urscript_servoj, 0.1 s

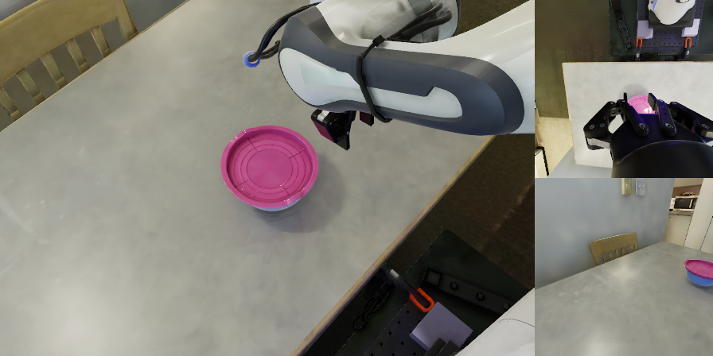R joints -8 -22 -11 -144 -12 115 -14, 346 -150 281, -17 -6 -98, 0 100 -6, 50. Camera 120 270 950, 34 -36 -87, -73 -69 0
servoj([-0.1344, -0.3883, -0.1949, -2.5217, -0.2068, 1.9992, -0.2485])
rq_move(110)

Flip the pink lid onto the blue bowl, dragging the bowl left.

servoj([-0.1327, -0.2814, -0.3390, -2.5175, -0.0115, 2.1315, -0.4222])
rq_move(111)
